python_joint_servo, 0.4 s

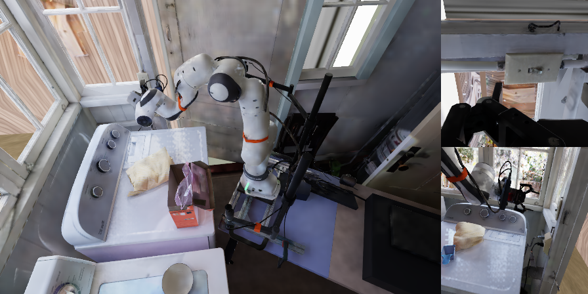R joints -2 15 9 -114 -107 118 40, 727 -103 316, 63 -77 -14, -9 11 -99, 88. Camera -124 664 1041, 29 -58 -76, -90 -44 0
arm.servo_j([-0.033, 0.266, 0.156, -1.987, -1.876, 2.066, 0.700])
arm.gripper.move(0.088)

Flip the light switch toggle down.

finish()
